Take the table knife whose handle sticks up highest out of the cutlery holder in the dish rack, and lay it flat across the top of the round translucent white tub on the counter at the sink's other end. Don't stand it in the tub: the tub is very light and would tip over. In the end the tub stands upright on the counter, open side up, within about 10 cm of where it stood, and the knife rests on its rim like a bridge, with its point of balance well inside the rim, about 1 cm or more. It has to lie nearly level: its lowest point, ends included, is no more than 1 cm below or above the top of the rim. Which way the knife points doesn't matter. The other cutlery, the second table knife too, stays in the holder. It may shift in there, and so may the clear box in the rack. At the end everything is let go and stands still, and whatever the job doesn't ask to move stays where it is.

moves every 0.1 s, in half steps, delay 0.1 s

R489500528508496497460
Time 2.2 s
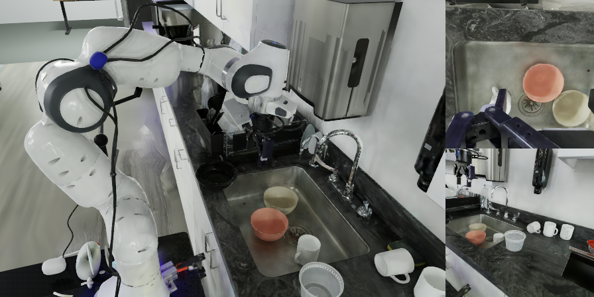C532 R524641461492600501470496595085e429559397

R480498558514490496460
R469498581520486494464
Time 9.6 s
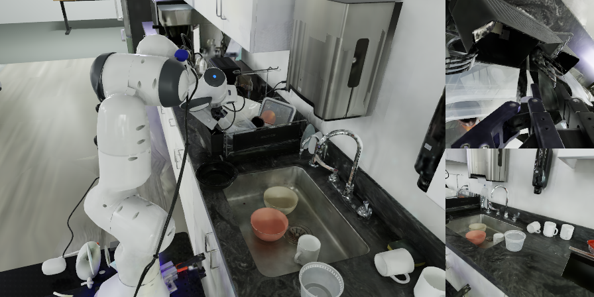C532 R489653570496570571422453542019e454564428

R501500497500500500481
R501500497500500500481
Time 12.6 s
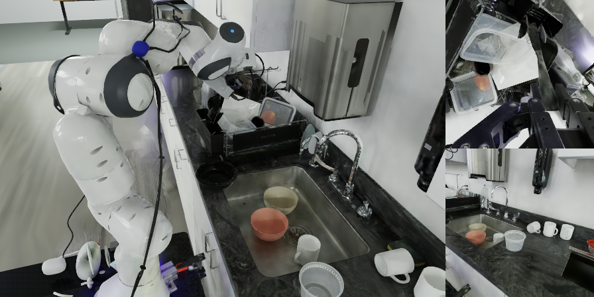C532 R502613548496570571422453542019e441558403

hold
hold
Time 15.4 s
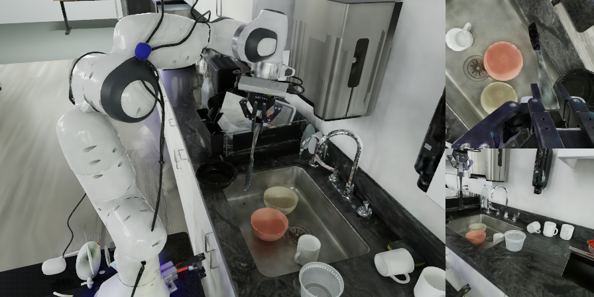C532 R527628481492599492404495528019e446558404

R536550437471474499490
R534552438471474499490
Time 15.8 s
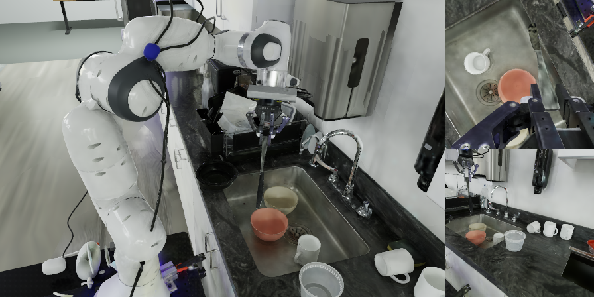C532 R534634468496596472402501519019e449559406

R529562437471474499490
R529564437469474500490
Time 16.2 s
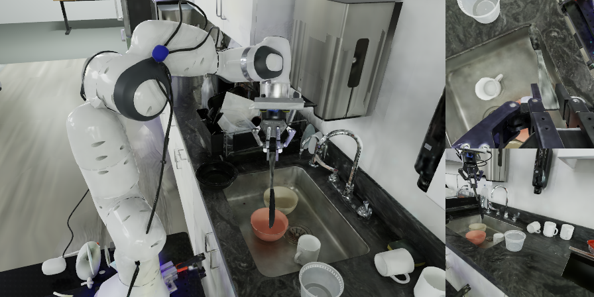C532 R538642456500590456401506510019e451559408

R528570442471474499490
R530574443473472498490
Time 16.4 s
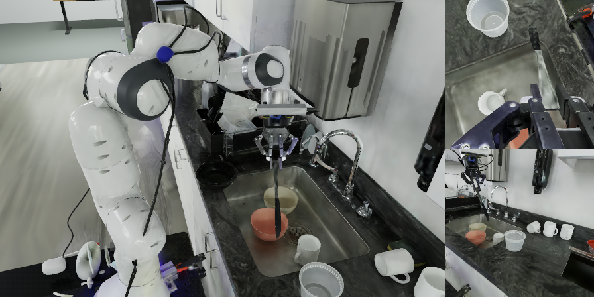C532 R540646450503585448400507506019e452559408

R530576446474472500490
R530578446472472501490
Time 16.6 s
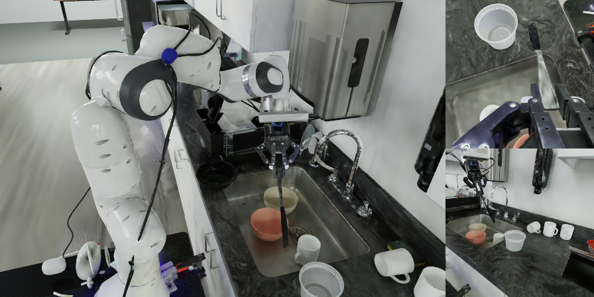C532 R543650445506580441400508501019e454559409

R530578446472472501490
R531578448472472501490
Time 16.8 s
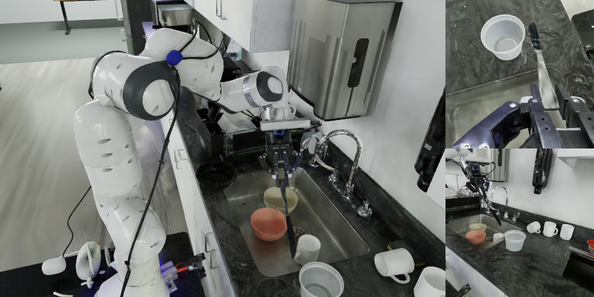C532 R545654439510575434400509495019e455560410

R530578446472472501490
R530580446472474501490
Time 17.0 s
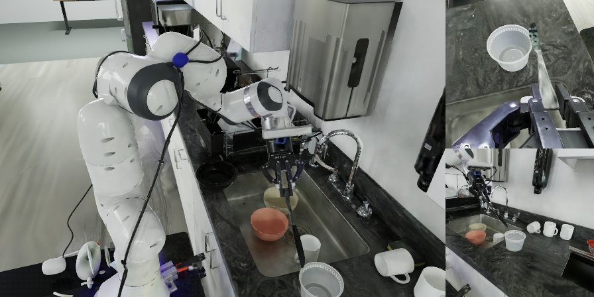C532 R547658434514569429401508489019e457560411

R528580447474474500490
R528582447473476498490
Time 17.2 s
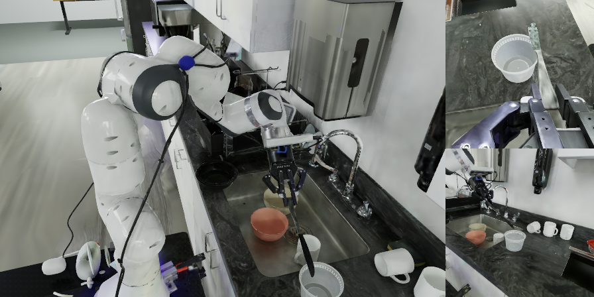C532 R550663428518562424402508484019e459561413

R528582447473476498490
R525580449476478499490
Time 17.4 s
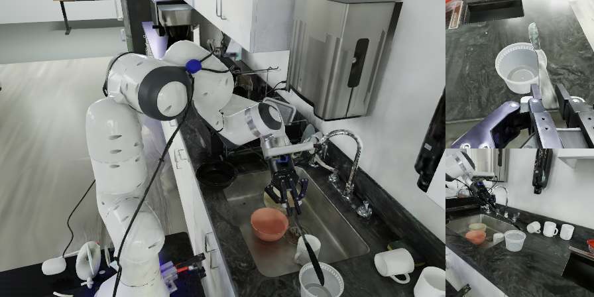C532 R552667423522555420403507478019e462562414

R517566468484482501490
R515558474487484501490
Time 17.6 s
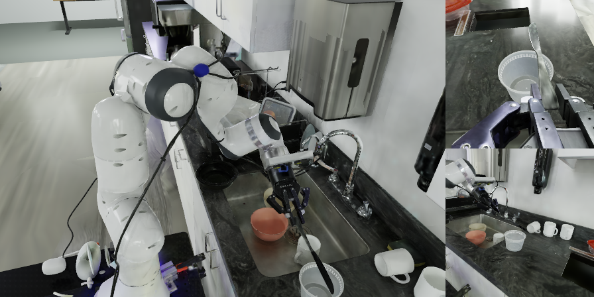C532 R554671418526549417404507474019e465563415

R513550480489484502490
R512548481489486502490
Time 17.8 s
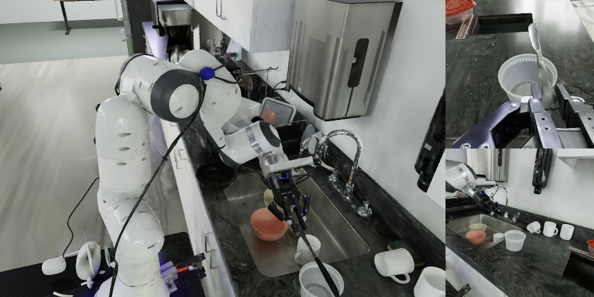C532 R555673416528545415404506471019e467564416

R508548483492488503490
R506546487495488503490
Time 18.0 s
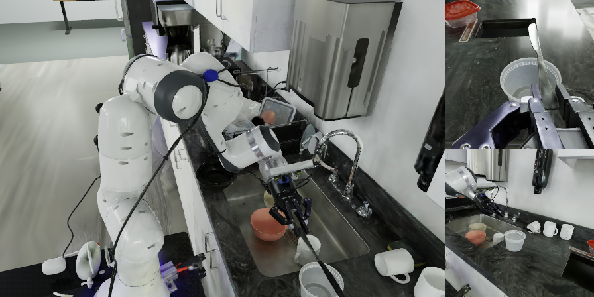C532 R556675414530542414405505469019e468564417

R504542491496490505490
R503538493498490504490
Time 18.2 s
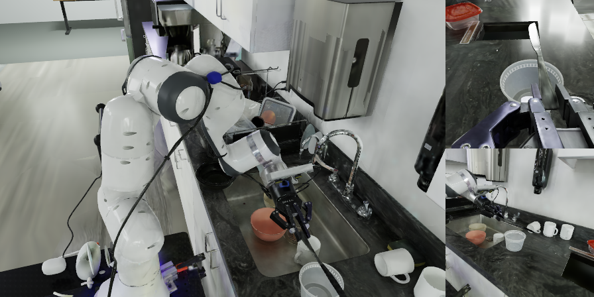C532 R557676412531540414405505468019e470565418

R503536493498490504490
R503536493498490504490
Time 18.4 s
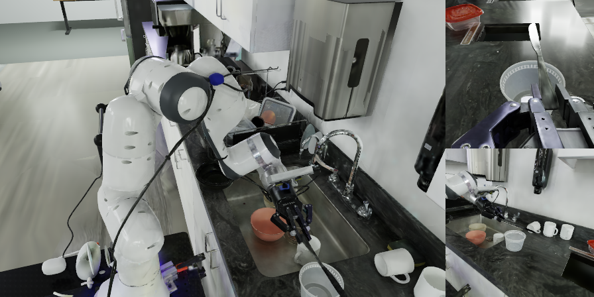C532 R558677411532538413406504467019e470565418

R501536494498492504490
R499534498500492504490
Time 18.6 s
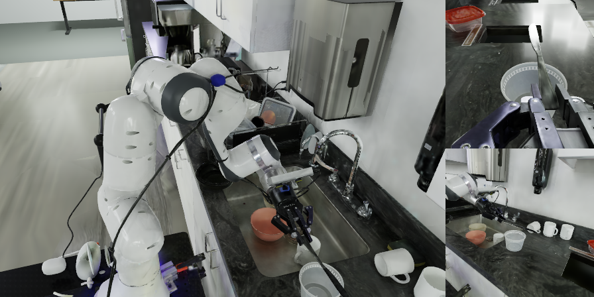C532 R558678410533537413406504466019e471566419

R497530502502494503490
R496526505503494505490
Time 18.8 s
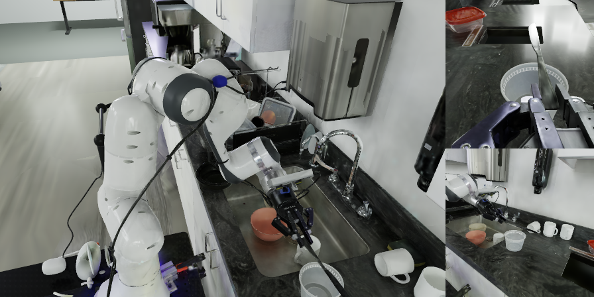C532 R559678410533536413406504465019e472566419

R495524508503494505490
R495524508503494505490
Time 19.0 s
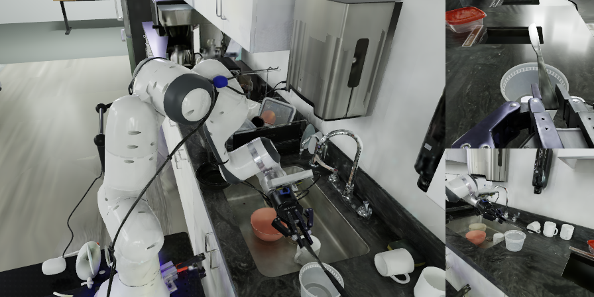C532 R559678410533536413406504465019e472566419

R495524508503494505490
R496520505502496503490
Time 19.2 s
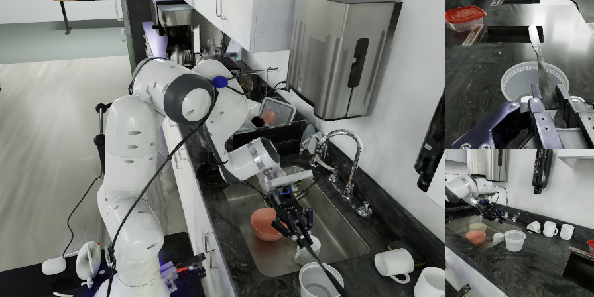C532 R558680410534537414407503465019e472566419

R498514504
R498506504
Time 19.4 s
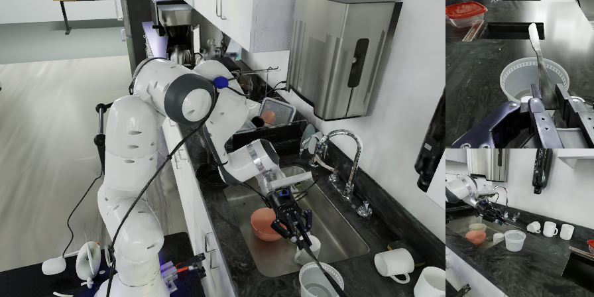C532 R558681410534538414407502464019e472566419

R499502506
R498498504
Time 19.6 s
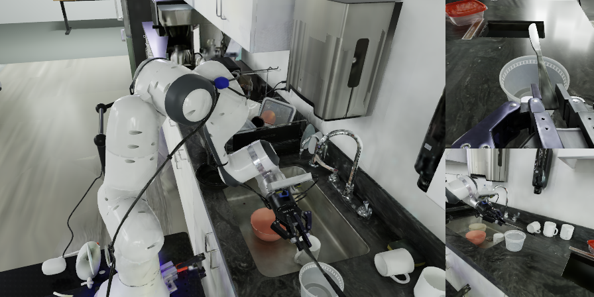C532 R558682410535538414407502464019e472566419

hold
hold
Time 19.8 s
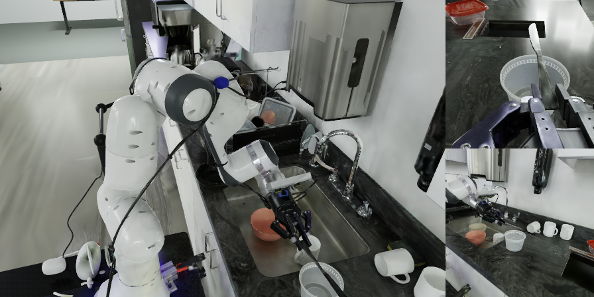C532 R558682411535538414407502463019e472566420

hold
hold
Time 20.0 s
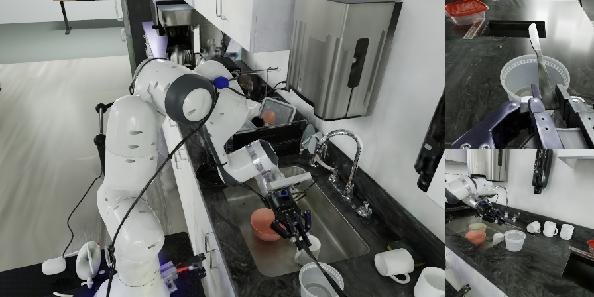C532 R558682411535538414407502463019e473567420

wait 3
R503514498498500501490
R507528496
R510536496497498502490
R512542497
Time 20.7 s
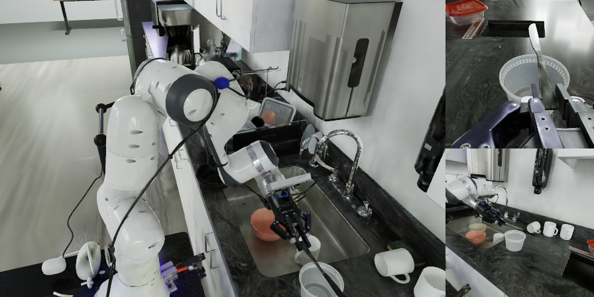C532 R558683410535537414407502463019e474567420

R513540499
R514534500497500502490
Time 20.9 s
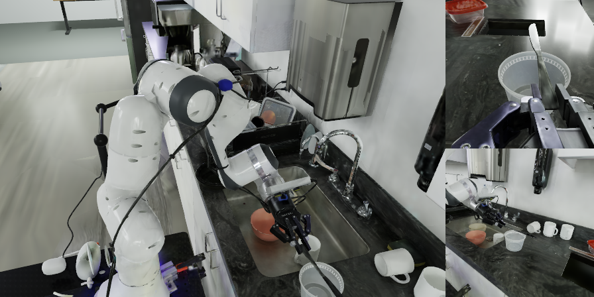C532 R558686410535537414407501463019e475568421

R515528502
R517522504
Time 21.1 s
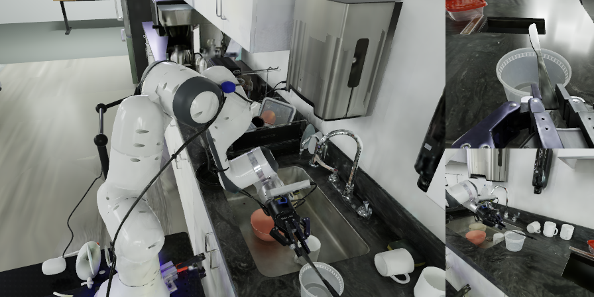C532 R558688409535536414407500463019e477569422

R515520505
R515522505
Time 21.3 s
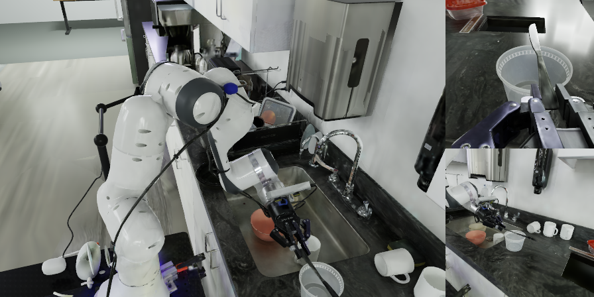C532 R558689409535536413407500463019e478570423

R513520506
R513516506
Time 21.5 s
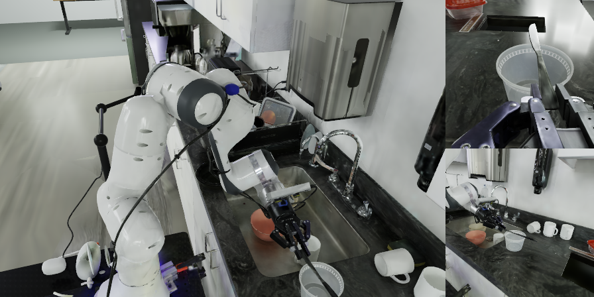C532 R558690409535536413407500463019e478570423

R513512506
R513510506
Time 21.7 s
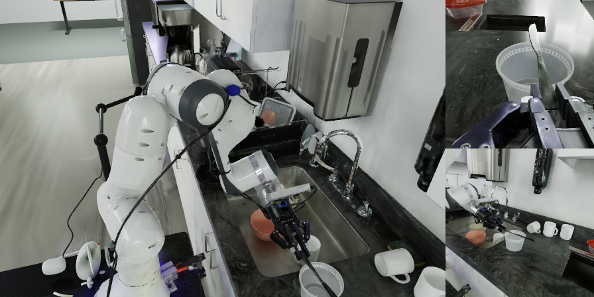C532 R558691409535536413407500463019e479571424

R513508506
R511506502
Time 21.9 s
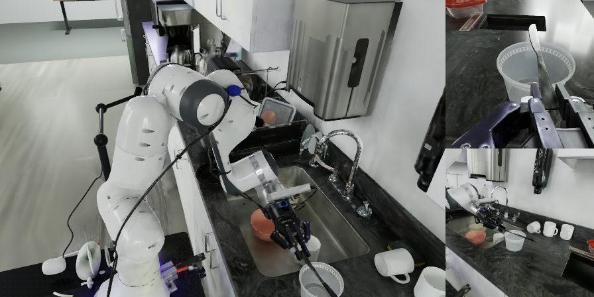C532 R559691409535536413407500463019e479571424

R508506502
R504504500
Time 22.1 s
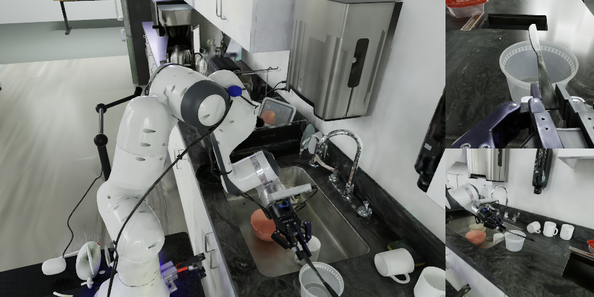C532 R560691410535536413407500463019e480571424

hold
hold
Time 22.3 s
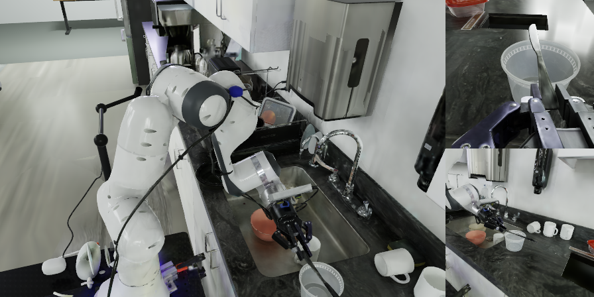C532 R560692410535536413407500463019e480572424

hold
hold
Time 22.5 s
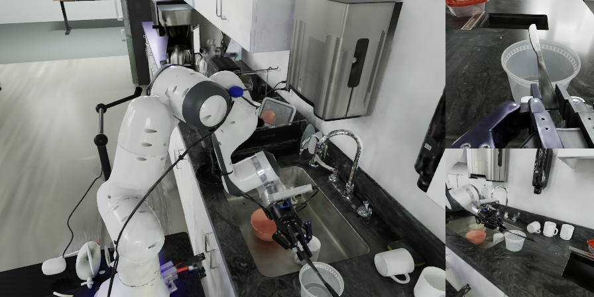C532 R560692410535536413407500463019e480572424

R499498498500500500526
R499500498500500500526
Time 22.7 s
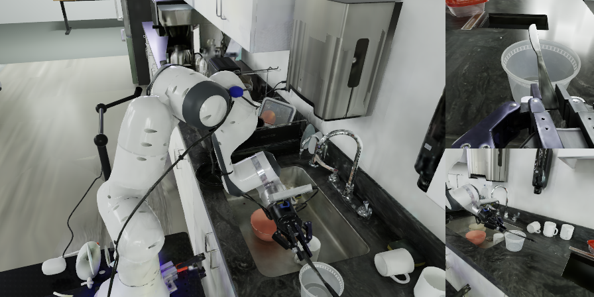C532 R560692410535536413407500463019e480572424

R497500499500500500525
R497500499500500500516
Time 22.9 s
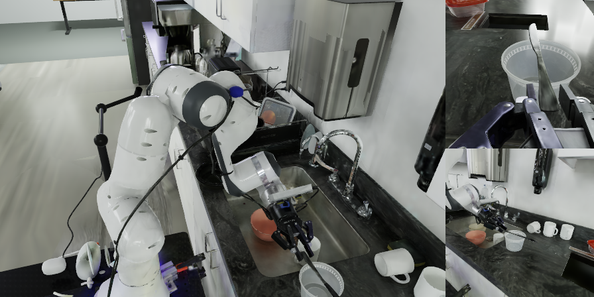C532 R560692410535536413407500463038e480572424

R497500499500500500507
hold
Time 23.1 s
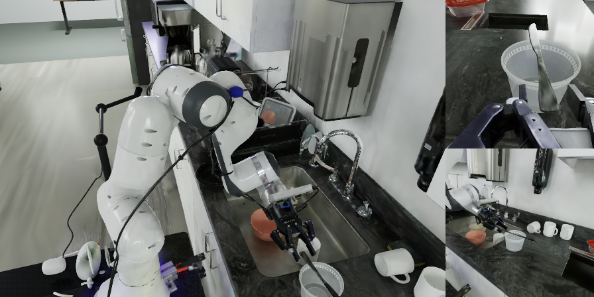C532 R560692410535536413407500463045e480572424

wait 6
R490490518
R481482538
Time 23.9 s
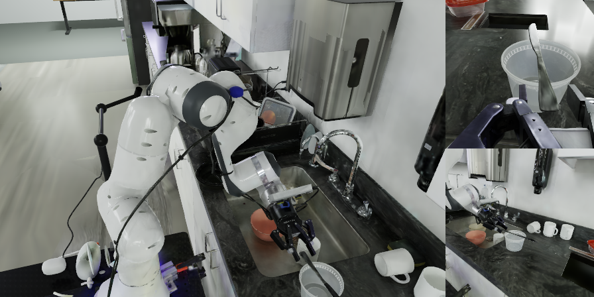C532 R560692410535536413407500463045e480572424

R474462556
R469440567
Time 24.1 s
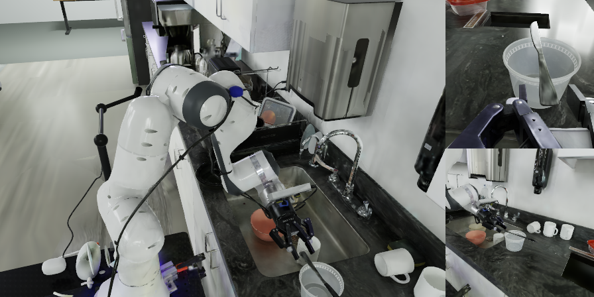C532 R559692412536536414408500461045e480572425

R465418572
R463404573
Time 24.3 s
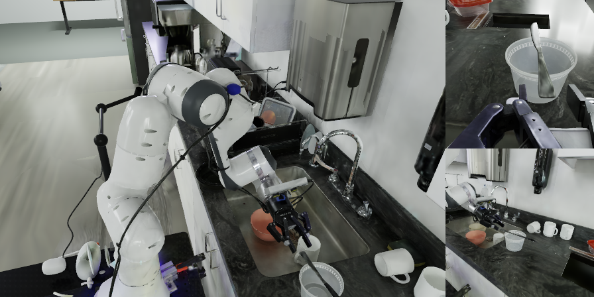C532 R557687418537536414408502461045e477570425

R471424551
R479450530499504506500
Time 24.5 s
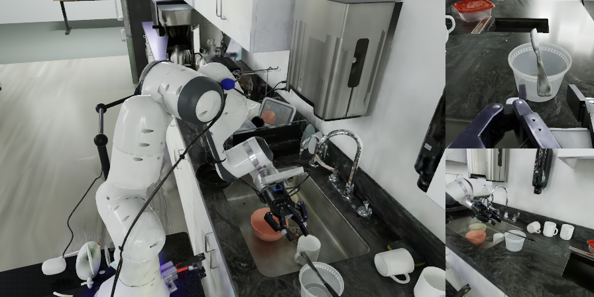C532 R556681424537535414408503461045e474569425

R485476510499504506500
R487490501497504507500
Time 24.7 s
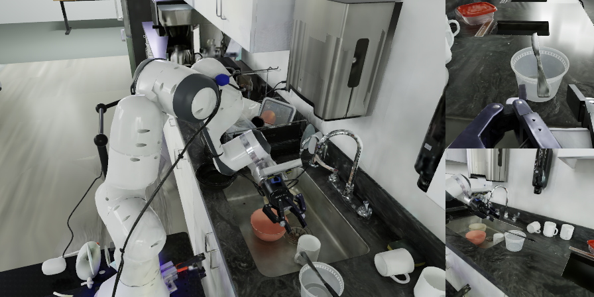C532 R555679425538536415408503461045e473568424

R487494499497504507500
R487494499497504507500
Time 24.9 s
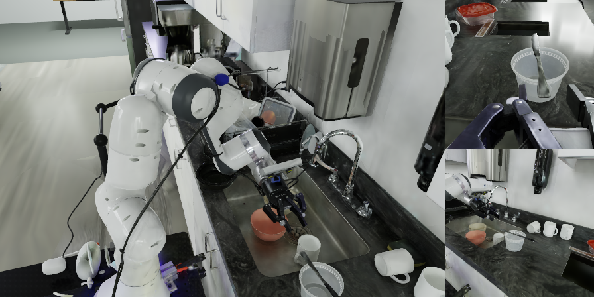C532 R555679425537536414408503461045e472568424

R489494502499504506500
R493494504
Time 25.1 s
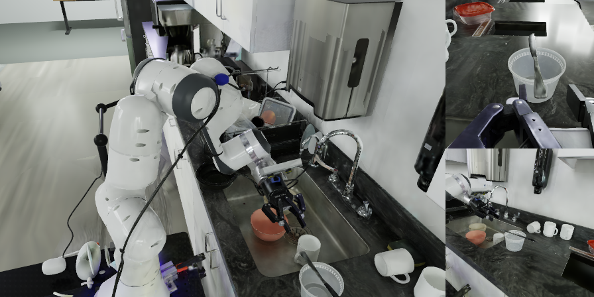C532 R554679424536536414407501462045e472568424

R498494504
R501494502
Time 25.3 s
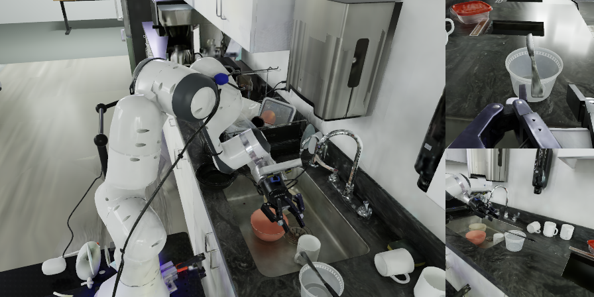C532 R554678425535536413407500463045e472568424

hold
hold
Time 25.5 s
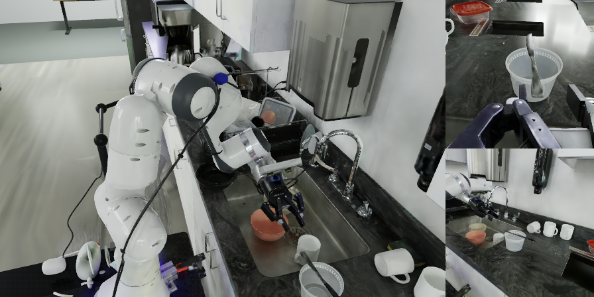C532 R554678425535536413407500463045e472568424

hold
hold
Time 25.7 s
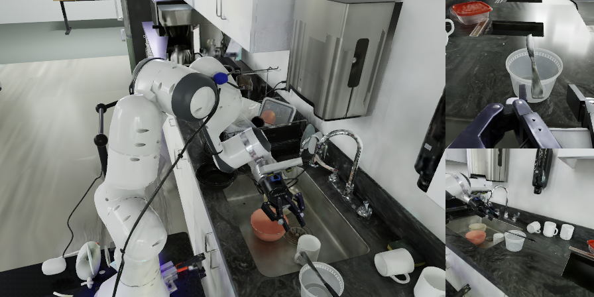C532 R554678425535536413407500463045e472568424

hold
hold
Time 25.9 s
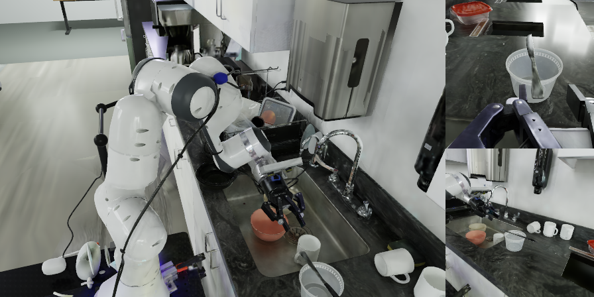C532 R554678425535536413407500463045e472568424

hold
hold
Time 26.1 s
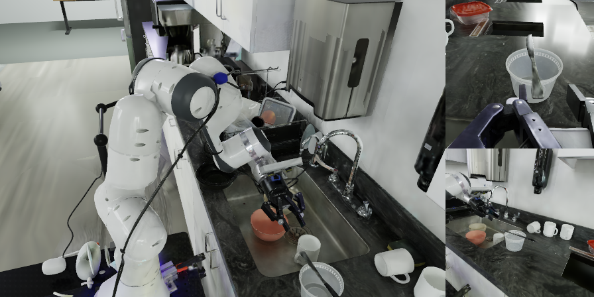C532 R554678425535536413407500463045e472568424

hold
hold
